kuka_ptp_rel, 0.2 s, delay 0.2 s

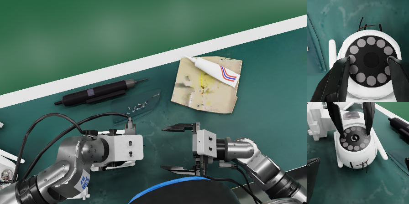R joints 9 -37 15 -27 25 -1 45, 175 -32 101, 32 93 -16, 94 -33 -1, 81. L joints -61 67 -52 -44 -20 58 -54, 202 64 84, 2 -40 -92, -97 23 -12, 37. Camera 109 18 691, 29 -9 -95, -28 -96 0

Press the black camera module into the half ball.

R: GRIP(81.8)
L: PTP_REL {A1 0.02, A2 -0.14, A3 0.01, A4 -0.15, A5 0.11, A6 0.07, A7 0.04}
